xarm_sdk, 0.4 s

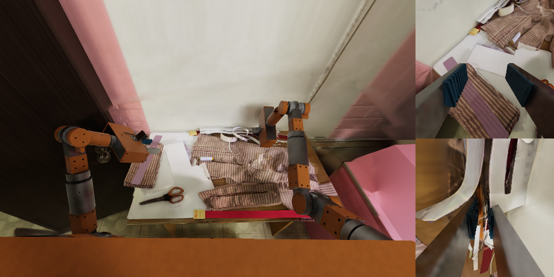R 636 -256 17, 34 1 -94, 94 -3 34, 12. L 487 221 128, 43 -52 -74, -77 -64 0, 52. Base. Camera 60 -1 699, 64 0 -77, 1 -100 0
right.set_servo_cartesian([636.5, -256.3, 17.2, 160.2, -1.0, 88.6])
right.set_gripper_position(115)
left.set_servo_cartesian([487.3, 220.7, 127.7, -180.0, -42.3, -50.3])
left.set_gripper_position(502)
base.move(0.0, 0.0, 0.0)

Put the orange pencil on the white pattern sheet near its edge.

right.set_servo_cartesian([635.6, -255.8, 14.9, 160.7, -1.0, 88.6])
right.set_gripper_position(0)
left.set_servo_cartesian([487.4, 220.7, 127.7, -180.0, -42.4, -50.3])
left.set_gripper_position(504)
